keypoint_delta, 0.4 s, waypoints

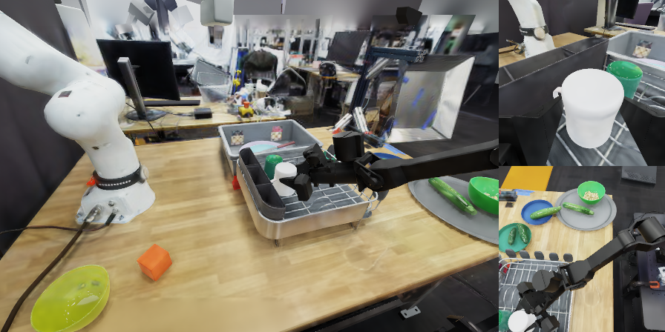R 123 360 491, -81 38 45, 49 1 87, 61. Camera 493, 1 56 83, 100 -2 0

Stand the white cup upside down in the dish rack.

R500507500505502509495501490
